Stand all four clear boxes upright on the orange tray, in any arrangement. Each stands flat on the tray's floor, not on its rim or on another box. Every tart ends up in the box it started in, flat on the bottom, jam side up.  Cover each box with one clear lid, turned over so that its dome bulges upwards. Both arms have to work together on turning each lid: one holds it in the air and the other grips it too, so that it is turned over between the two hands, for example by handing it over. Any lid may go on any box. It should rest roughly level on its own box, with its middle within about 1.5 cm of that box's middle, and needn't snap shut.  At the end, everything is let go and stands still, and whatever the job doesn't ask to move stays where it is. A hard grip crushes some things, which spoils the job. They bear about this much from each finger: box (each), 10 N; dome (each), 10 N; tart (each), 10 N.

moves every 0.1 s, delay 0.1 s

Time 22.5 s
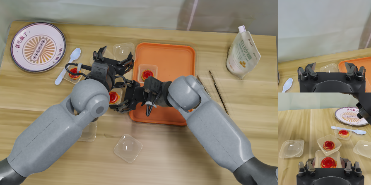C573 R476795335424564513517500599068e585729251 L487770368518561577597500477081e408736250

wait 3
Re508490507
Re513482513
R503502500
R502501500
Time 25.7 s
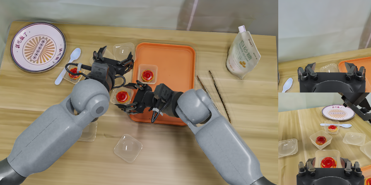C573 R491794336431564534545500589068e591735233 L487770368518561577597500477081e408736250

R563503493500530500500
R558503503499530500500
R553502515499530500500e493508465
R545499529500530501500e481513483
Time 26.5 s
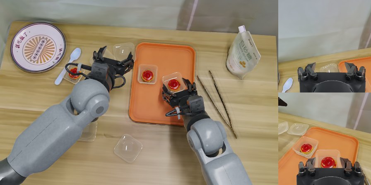C573 R534796353481564574597499525068e582744211 L487770368518561577597500477081e408736250

R511505519500511501500e492502514
R506508510500505500500
R502510505
R499507501500501500512
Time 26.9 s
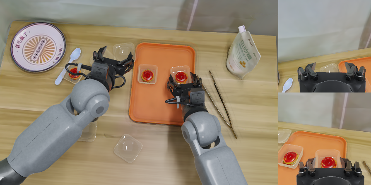C573 R537799358488564576599501515068e578746215 L487770368518561577597500477081e408736250

R499502501500501500512e511495506
R498500501501500500509e513494506
R503499501
R503500501
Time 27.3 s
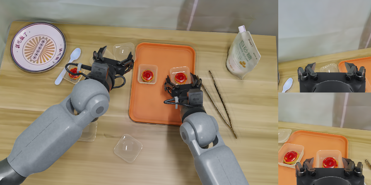C573 R537800358488564576599501515079e579745216 L487770368518561577597500477081e408736250

hold
hold
hold
R501490492
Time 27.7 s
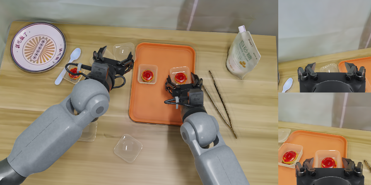C573 R537800358488564576599500515079e580745215 L487770368518561577597500477081e408736250

R503479484
R501462476499500503500
R498452472498500506500e534484491
R487448469495500515500e549474499
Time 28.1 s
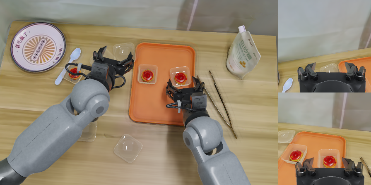C573 R536787349485565574599507513079e585742211 L487770368518561577597500477081e408736250

R480452464491499521500
R477453464489500525500
R474456463489501527500e522485487
R475458462489501527500
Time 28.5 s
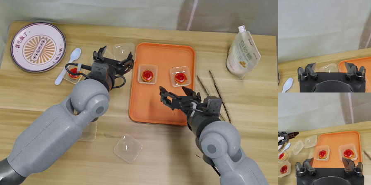C573 R524769334460566564589545510079e598735208 L487770368518561577597500477081e408736250

R474459461488501528500
R474459462488501528500e518485480
R472460462488501528500e525478481
R476464461488500525500
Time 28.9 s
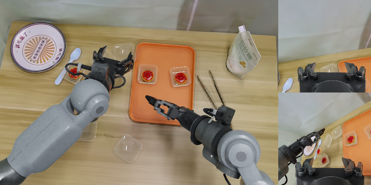C573 R511751319434552554561579498079e602731200 L487770368518561577597500477081e408736250

R488481477493500514500
R498496493498501503500e507493495
Re507494500
R499500498
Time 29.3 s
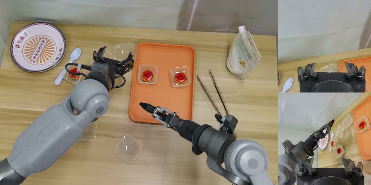C573 R508747313429548551551585492079e606728196 L487770368518561577597500477081e408736250

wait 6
L500500501e500500500
L500499502501501499500e499500499
L501496505502502498500e498500498
L499495507502502498500e498501497
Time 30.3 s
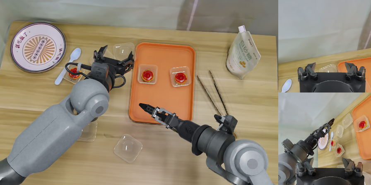C573 R508747313428547551551585492079e606727197 L488769369521559578597499475081e408736250

L499494508503503497500e498501496
L498493509504505497500e496501494
L496493509505506498500e495501493
L496492509505506498500e496501493
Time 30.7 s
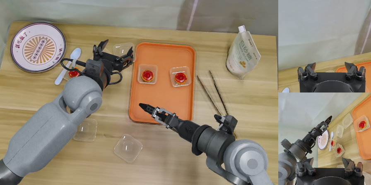C573 R508747313428547551551585492079e606727197 L488765372529553580594497467081e407736248

L496493507505507498500e496501493
L495492506505508498500e495501492
L493494504505509499500e495501492
L492495502504510501500e495501492
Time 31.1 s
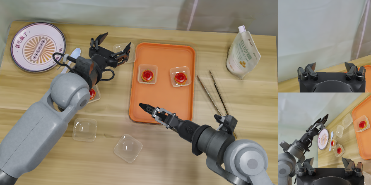C573 R508747313428547551551585492079e606727197 L488761374541546579589498455081e405736245

L491499498503511502500e494501491
L490500495503512502500e494501491
L487505491502512503500e494501490
L485509488501512505500e494501490
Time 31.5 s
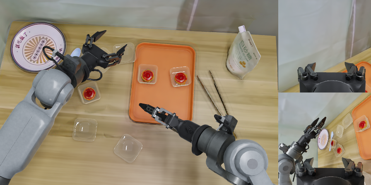C573 R508747313428547551551585492079e606727197 L485760372554544572579503439081e402737242

L483512485500512506500e494500490
L481515482498513506500e494500491
L479518479497512506500e494500491
L476521477496511507500e494500490
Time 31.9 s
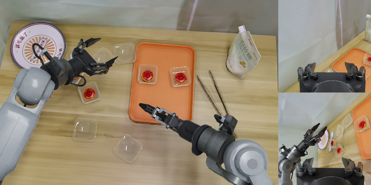C573 R508747313428547551551585492079e606727197 L478766364563550560565509424081e400737238

L475523473495511508500e494500491
L473523472494511508500e494499492
L472523471493510508500e495499492
L471522472492508507500e496500493
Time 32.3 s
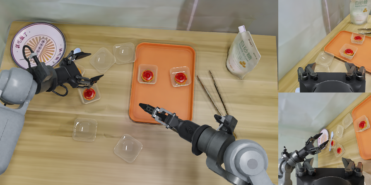C573 R508747313428547551551585492079e606727197 L468775352565562544550509414081e397736235

L472520472492507506500e496500493
L473518474492506506500e496499494
L475516476493506506500e497499495
L478513479494505505500e497500496
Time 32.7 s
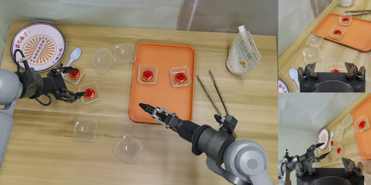C573 R508747313428547551551585492079e606727197 L457782341562572530539504408081e396736233

L482511482494503504500e498500496
L487508487496502502500e498500497
L492504493e499500498
L495503496e499500499
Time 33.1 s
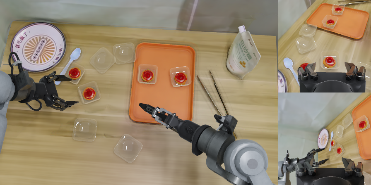C573 R508747313428547551551585492079e606727197 L451785336561576524536500407081e395736232

L498502498
hold
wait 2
R496486499499500504500 L509511504499500502500
R492472499497500508500 L518522508498500503500
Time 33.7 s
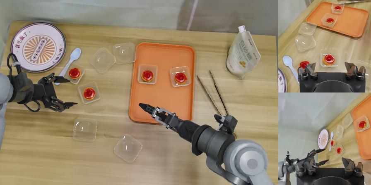C573 R506745312427546551549587492079e608726198 L451787336559577524536500407081e396737232

R488456501496500512500e518484518 L527530509
R485445502495500515500e520481523 L526533510499500502500e515504514
R490457500496499510500 L520527507499500501495e511502511
R492468500497500507500 L514519504499500500495
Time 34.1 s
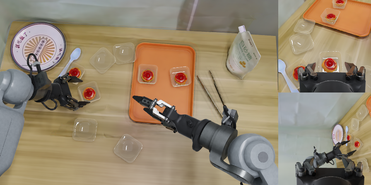C573 R501726312419535547532594485079e611723203 L462799339558578522536500407080e401738236

R496483501499500504500 L506510503500500500495
R499494501e503497503 L502504501500500500495
Re503497501 L500500501500500500495
R502502501 L500500501500500500495
